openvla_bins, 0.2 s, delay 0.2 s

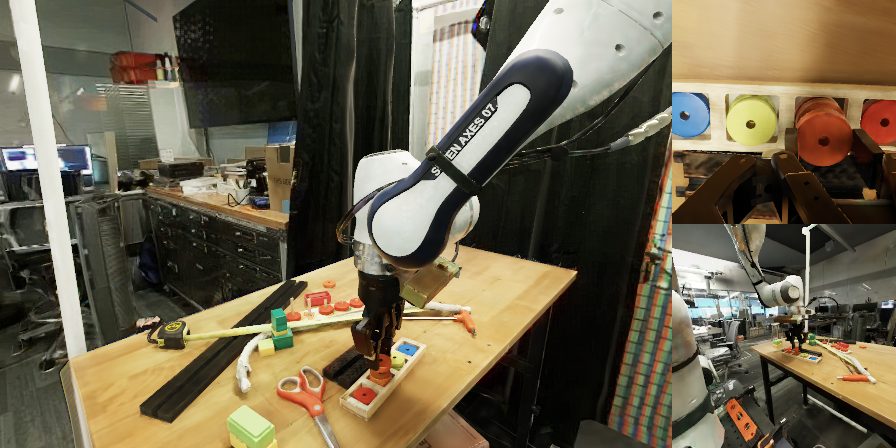R 75 228 594, 3 97 26, -61 22 -76, 35. Camera 423, -3 -97 -25

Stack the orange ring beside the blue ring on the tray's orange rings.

128 129 128 128 128 128 0
